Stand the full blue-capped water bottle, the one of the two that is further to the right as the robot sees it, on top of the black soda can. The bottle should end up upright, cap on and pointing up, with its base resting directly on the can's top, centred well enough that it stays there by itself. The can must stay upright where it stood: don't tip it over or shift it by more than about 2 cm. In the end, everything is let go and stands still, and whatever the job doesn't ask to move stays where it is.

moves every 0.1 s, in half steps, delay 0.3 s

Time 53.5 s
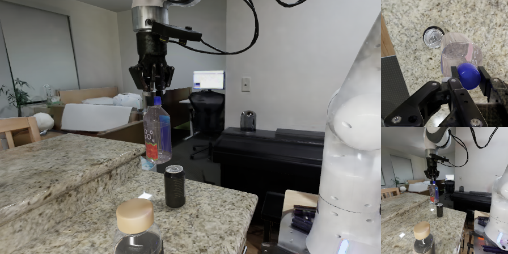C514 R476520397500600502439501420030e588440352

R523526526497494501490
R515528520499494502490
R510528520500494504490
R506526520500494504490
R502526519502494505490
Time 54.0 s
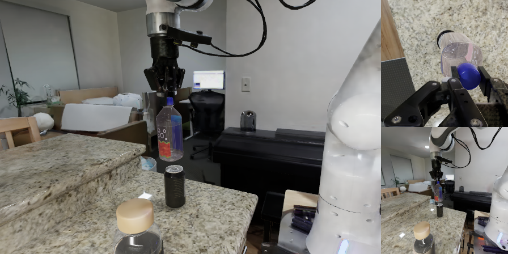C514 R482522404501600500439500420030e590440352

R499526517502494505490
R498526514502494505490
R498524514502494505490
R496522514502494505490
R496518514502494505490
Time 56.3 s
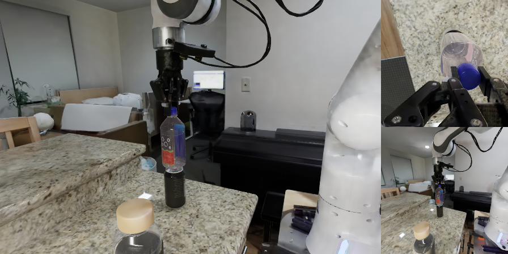C514 R485529407500600500441500419030e590440352

R501508498
R501504498
R501504498
R501504498
R501504498
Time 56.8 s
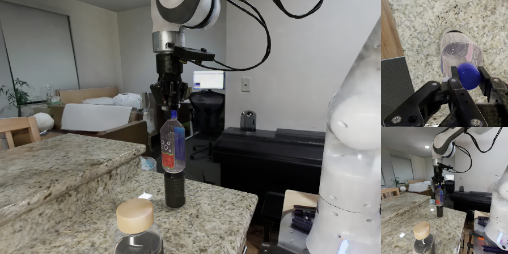C514 R484532407500600500441500419030e589440352

R501504498
R501504498
R501504498
R501504498
R501504498
R501504498
R501504498
R502504496
R502504496
R502504496
R502504496
R502504496
R502504496
R502504496
R501504498500500500521
R501504498500500500521
R501504498500500500521
R500498500500500500513
R496492503499500502505
R496488503
R496488503
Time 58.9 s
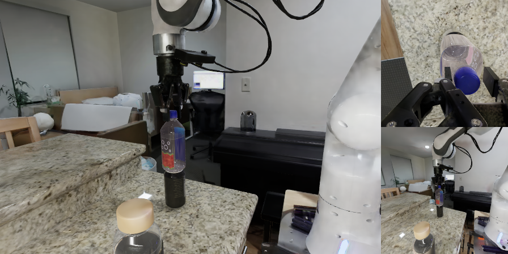C514 R485533407500600500442500419048e589440352

R496490503
R496490503
R499492502
R500496500
hold
R503484499498500499538
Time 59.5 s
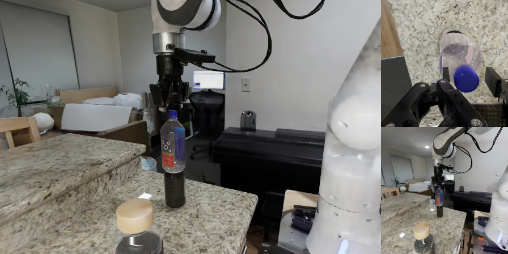C514 R484532407499600500442500419051e590440352

R502468496498500499538
R502442496499500497535
R504422495499500497526
R505418494499500497517
R506424496499500497509
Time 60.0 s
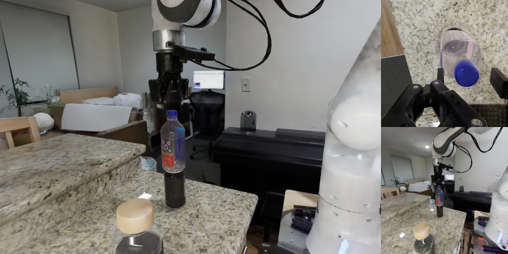C514 R484530408498600500441499419067e590440352

R508444497
R508460497
R505480498
R505492498
R505500498
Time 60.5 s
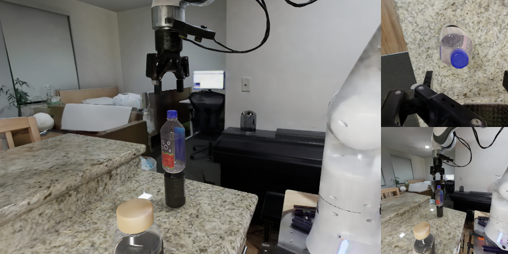C514 R484516407498600501441499419089e592440351

R505502498
R505502498
R505502498
R504502500
hold
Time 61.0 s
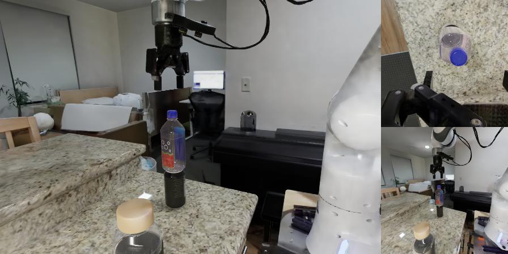C514 R484514407498600500441499419089e592441351

hold
hold
R498502504
hold
hold
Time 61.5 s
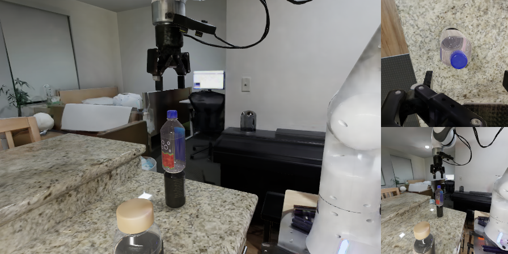C514 R485514407499600500441499419089e592441351

hold
hold
hold
hold
hold
